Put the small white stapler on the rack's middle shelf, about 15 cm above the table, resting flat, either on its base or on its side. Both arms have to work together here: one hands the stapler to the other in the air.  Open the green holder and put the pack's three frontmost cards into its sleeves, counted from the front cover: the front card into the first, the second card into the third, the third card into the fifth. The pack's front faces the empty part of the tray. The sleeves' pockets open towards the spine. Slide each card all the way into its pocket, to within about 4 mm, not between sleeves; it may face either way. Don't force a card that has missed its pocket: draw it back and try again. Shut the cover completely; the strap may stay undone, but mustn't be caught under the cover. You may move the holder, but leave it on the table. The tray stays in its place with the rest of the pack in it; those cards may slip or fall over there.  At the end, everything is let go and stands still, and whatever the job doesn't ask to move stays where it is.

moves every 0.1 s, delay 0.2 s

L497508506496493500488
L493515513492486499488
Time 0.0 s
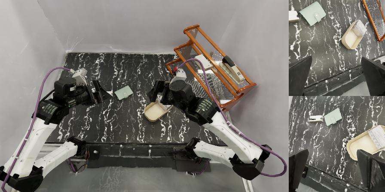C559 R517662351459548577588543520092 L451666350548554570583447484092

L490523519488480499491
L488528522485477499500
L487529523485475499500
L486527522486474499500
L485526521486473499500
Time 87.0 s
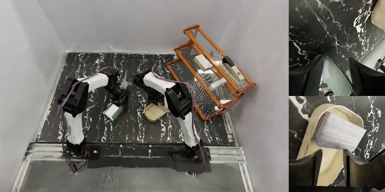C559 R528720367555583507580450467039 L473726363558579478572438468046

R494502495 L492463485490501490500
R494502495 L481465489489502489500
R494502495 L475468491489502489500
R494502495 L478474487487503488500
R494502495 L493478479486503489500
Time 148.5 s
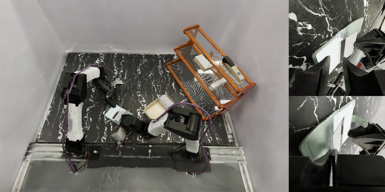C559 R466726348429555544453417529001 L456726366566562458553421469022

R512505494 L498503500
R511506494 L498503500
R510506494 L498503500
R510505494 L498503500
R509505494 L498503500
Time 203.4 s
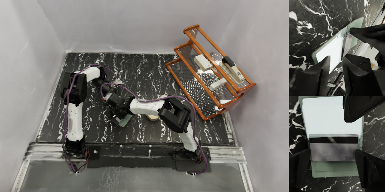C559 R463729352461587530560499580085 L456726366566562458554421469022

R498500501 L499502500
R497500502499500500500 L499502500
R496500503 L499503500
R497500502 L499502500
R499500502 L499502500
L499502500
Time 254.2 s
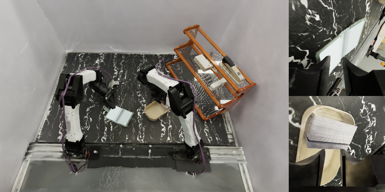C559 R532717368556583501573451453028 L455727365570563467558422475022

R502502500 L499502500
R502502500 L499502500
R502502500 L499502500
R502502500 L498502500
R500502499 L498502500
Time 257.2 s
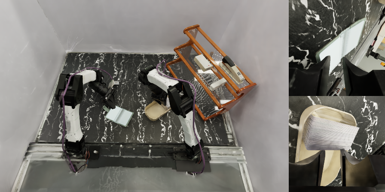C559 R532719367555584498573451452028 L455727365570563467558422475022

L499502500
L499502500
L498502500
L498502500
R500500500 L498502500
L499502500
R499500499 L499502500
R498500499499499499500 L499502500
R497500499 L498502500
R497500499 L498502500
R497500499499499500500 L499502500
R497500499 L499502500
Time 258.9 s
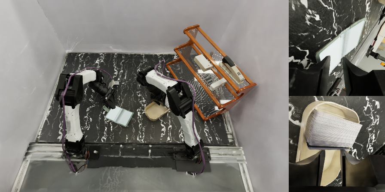C559 R531720366555583499574450454028 L455727365571563467558422475022

L499502500
L498502500
L498502500
L498502500
L499502500
L499502500
L499502500
L499502500
R499499500 L498502500
R499498501501500501500 L498502500
R499497501 L498502500
R498496501502500501500 L499502500
R498495500 L499502500
R498495500502501501500 L499502500
R498495500501499501500 L498502500
R498496499500496502500 L498502500
R497496499498492502500 L499502500
R497496500497488502500 L499502500
R496496500497485502500 L499502500
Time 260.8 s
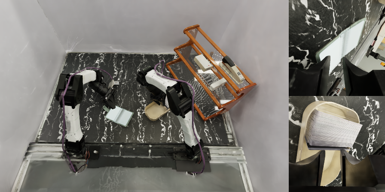C559 R531720366555583498574450456028 L455727365571563467558422475022

R496497500497484502500 L498502500
R497497499497483502500 L498502500
R499497500497483502500 L498502500
R500496500499487502500 L499502500
R501496501500491501500 L499502500
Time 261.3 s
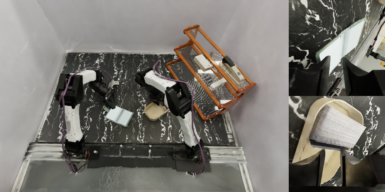C559 R529720366554584502581449470028 L455727365571563467558422475022

R501496502502494501500 L499502500
R501496502502496501500 L498502500
R501496501503497501500 L498502500
R501496501503497501500 L498502500
R501496501503498501500 L499502500
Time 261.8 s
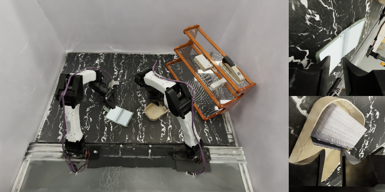C559 R529720366553585503583449476028 L455727365571563467558422475022

R501496502 L499502500
R501496502 L499502500
R501496502 L498502500
R501497501 L498502500
R501497501 L498502500
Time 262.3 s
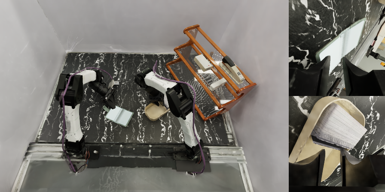C559 R529720366552585505584450477028 L455727365571563467558422475022

R501497500 L499502500
R502498499 L499502500
R501498498 L499502500
R501498498 L499502500
R501499498 L498502500
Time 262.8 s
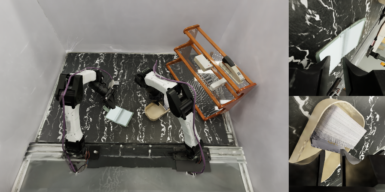C559 R529719367552585507584451476028 L455727365571563467558422475022

R501499498 L498502500
R501499498 L498502500
R501499498 L499502500
R501499498 L499502500
R501499499 L499502500
L498502500
L498502500
L498502500
L499502500
L499502500
R499501501499495501491 L499502500
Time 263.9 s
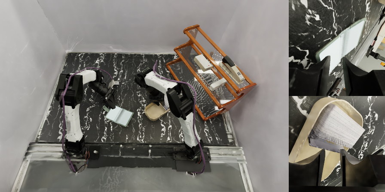C559 R529719366553585506583450477027 L455727365571563467558422476022

R498501501498490501491 L498502500
R497502501497486501494 L498502500
R495503501497484502500 L498502500
R494505503497483502500 L499502500
R493506504497482502500 L499502500
R494506505497482502500 L499502500
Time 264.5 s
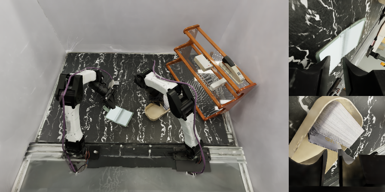C559 R529719365551585508586449490020 L455727365571563467558422476022

R493506505497482502500 L498502500
R494505505497482503500 L498502500
R494505506497481503500 L498502500
R494505505497481503500 L499502500
R493506505497481503500 L499502500
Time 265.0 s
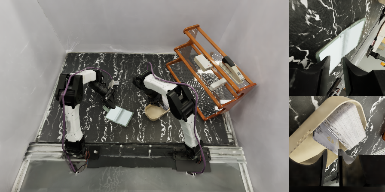C559 R529719365549586513586450510020 L455727365571563467558422476022

R492506505497482503500 L499502500
R492507505497482504500 L498502500
R492507505497482504500 L498502500
R492507504496482504500 L498502500
R491507504496482505500 L499502500
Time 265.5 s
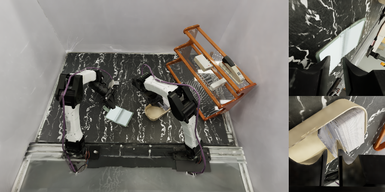C559 R528720366545588517582452530020 L455727365571563467558422476022

R490507503496482505500 L499502500
R490508503496482505500 L499502500
R489508503496483506500 L498502500
R489508503497487506500 L498502500
R489508503498492505500 L498502500
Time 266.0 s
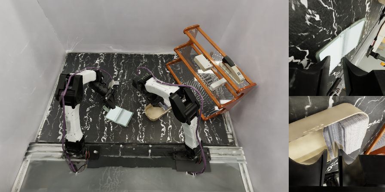C559 R528720366541589521575454548020 L455727365571563467558422476022

R490508503499495505500 L499502500
R490508502499497505500 L499502500
R490508502500498505500 L499502500
R491508501500498505500 L498502500
R492507501500499504500 L498502500
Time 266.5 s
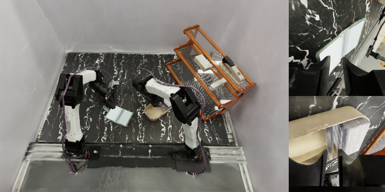C559 R528720366539590522572456554020 L455727365571563467558422476022

R494505501500499503500 L498502500
R496501501 L499502500
L499502500
L499502500
L498502500
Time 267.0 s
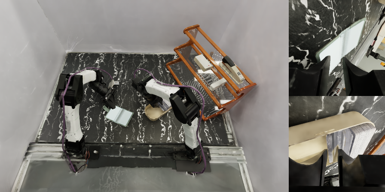C559 R526722367535591522573459555020 L455727365571563467558422476022

L498502500
L498502500
L499502500
R502500500500500499480 L499502500
R501501500500500500480 L499502500
R501501501500501500488 L498502500
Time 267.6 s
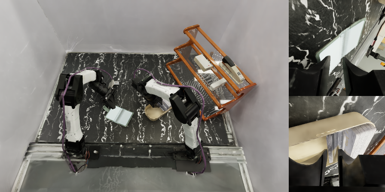C559 R526722367535591522573459555009 L455727365571563467558422476022

R502502501500501500495 L498502500
R502502500500500500495 L498502500
R502502500500500500495 L499502500
R502501500 L499502500
R502500500499501500495 L499502500
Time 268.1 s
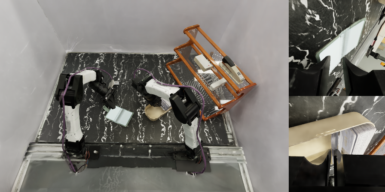C559 R526722367535591523573459555006 L455727365571563467558422476022

R501499500498500501495 L498502500
R501497500497500502495 L498502500
R500497501496500505495 L498502500
R500496501494500507495 L499502500
R500495502493501509495 L499502500
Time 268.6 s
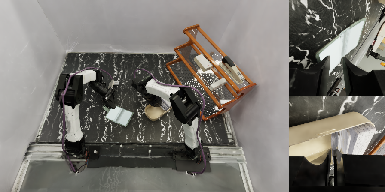C559 R526722367533592522573460556006 L455727365571563467558422476022

R500495502493501510495 L499502500
R499496502493501509495 L498502500
R499497502494500508495 L498502500
R499498503495500507495 L498502500
R499499502495500507495 L499502500
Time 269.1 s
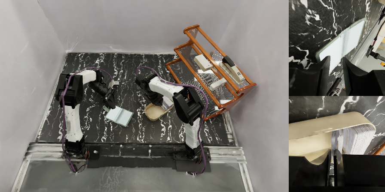C559 R527721367526595516576469557006 L455727365571563467558422476022

R498500502496500506495 L499502500
R497500502497500505495 L499502500
R497500502498500504495 L498502500
R497500501498501503495 L498502500
R498500501498501503495 L498502500
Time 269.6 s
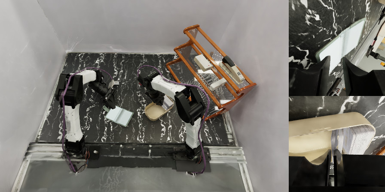C559 R527721367523596514577474558006 L455727365571563467558422476022

R498500501 L499502500
R497500501 L499502500
R497500501 L499502500
R497500501 L498502500
R498500501 L498502500
